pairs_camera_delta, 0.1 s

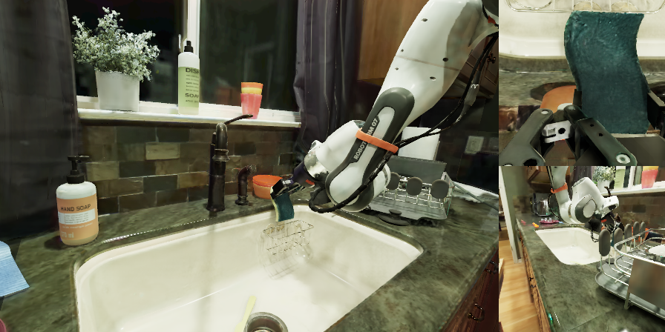R 103 93 794, -49 52 70, -80 6 -60, 62. Camera 280, 7 -98 -19

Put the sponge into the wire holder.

position x=-5 y=+37 z=+2 rotation rx=-1.6 ry=+0.2 rz=-1.6 grip=-39
